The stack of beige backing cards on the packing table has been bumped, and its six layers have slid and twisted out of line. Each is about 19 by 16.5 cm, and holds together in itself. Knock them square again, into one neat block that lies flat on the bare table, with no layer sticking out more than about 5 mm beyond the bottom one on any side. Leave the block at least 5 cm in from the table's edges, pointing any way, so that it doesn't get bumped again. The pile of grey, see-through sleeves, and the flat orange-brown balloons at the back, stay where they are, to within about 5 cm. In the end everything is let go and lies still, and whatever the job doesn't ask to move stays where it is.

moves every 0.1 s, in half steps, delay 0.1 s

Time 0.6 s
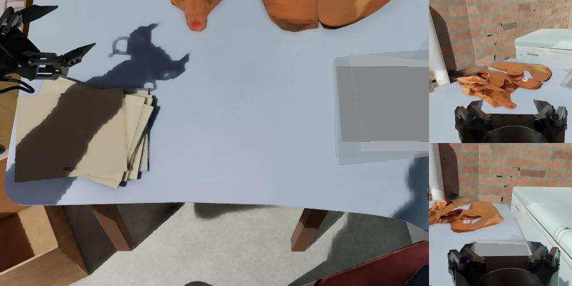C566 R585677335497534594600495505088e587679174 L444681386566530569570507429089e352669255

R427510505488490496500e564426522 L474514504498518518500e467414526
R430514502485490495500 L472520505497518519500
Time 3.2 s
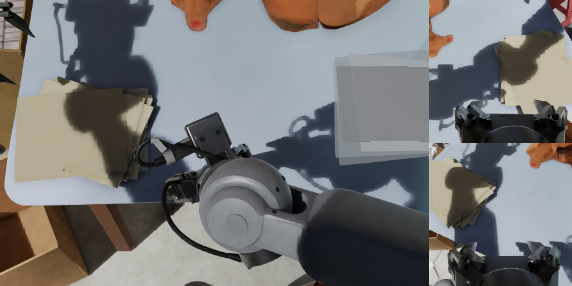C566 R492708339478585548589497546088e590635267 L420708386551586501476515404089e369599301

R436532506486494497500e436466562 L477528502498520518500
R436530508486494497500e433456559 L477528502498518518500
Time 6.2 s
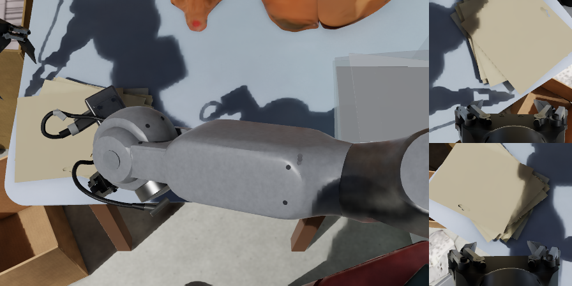C566 R463725341478594526583504556088e555616290 L413728385524596487447502416089e385603315

R503526501 L532528494
R501524502 L543510505
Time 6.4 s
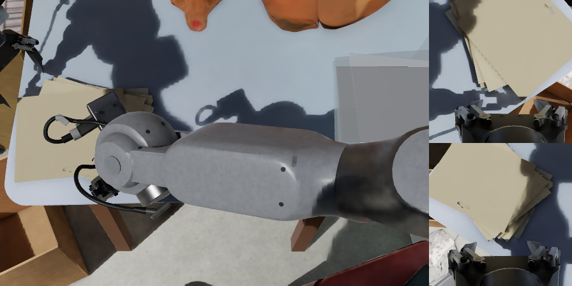C566 R463728341478594526583504556088e554616290 L415732384524596487446502416089e387605317

R499524498 L550504506
R500520500 L550502506499504498500
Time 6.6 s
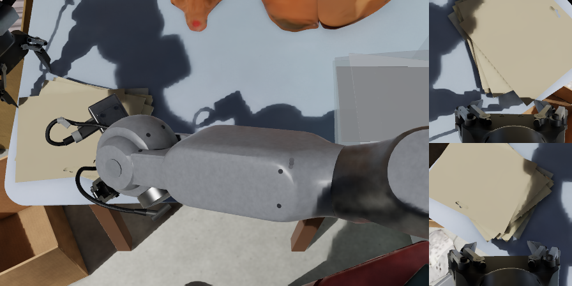C566 R463730341478594526583504556088e554617291 L419733385524596486446502416089e389605318

R500516500 L541500506
R500510500 L527500502500504500500
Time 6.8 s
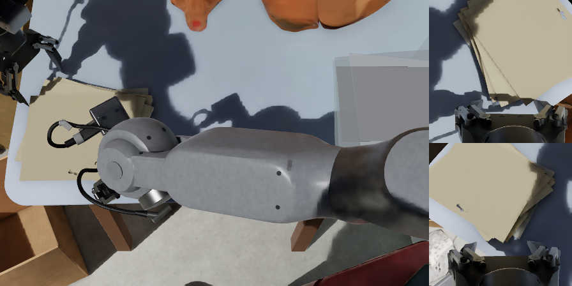C566 R463732341478594526583504556088e554619291 L424733385524596486445502416089e391605319

R500508500 L516498502
R500510500 L513500501500506500500
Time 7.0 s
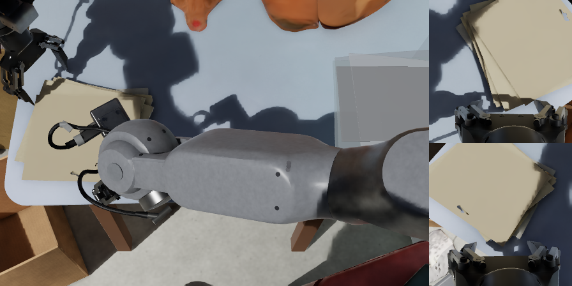C566 R463733341478594526583504556088e554619291 L426733386524596486445502417089e392606320

R499510498 L504502500500506500500
R499508498 L497502499500506500500
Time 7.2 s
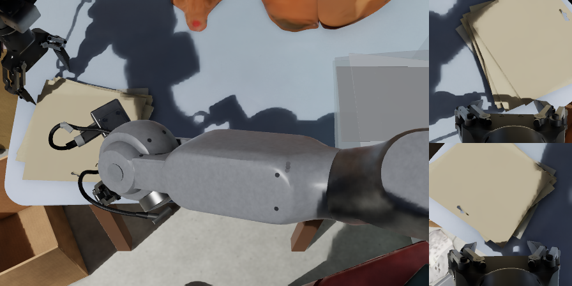C566 R463733341478594526583504556088e554620291 L427733386524596485443502418089e393606320

R500510500 L496506500
R500514500 L500510500
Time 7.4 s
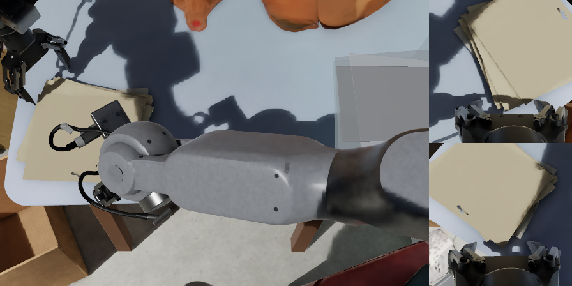C566 R463734341478594526583504556088e553620291 L426734386524596485442502419089e393606320

R502518499 L502514499e496516501
R500516500 L502514499e494516502
